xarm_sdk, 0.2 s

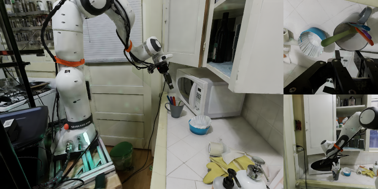R 569 -16 210, 15 -49 -86, 52 78 -35, 30. Camera -9 -688 500, 44 82 -36, 88 -48 -3
arm.set_servo_cartesian([568.9, -15.9, 209.6, -157.6, 22.0, 154.9])
arm.set_gripper_position(288)

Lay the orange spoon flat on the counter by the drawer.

arm.set_servo_cartesian([596.1, 29.5, 177.8, -148.2, 15.4, 175.1])
arm.set_gripper_position(282)
